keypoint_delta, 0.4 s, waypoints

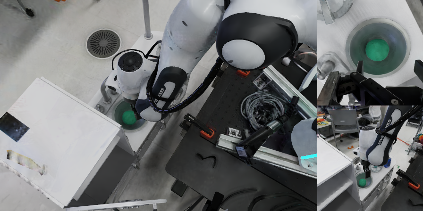R -102 980 359, -6 100 -3, 40 -1 -91, 83. Camera 1081, 0 94 35, 100 0 0

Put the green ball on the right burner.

R481599501489499490486500499
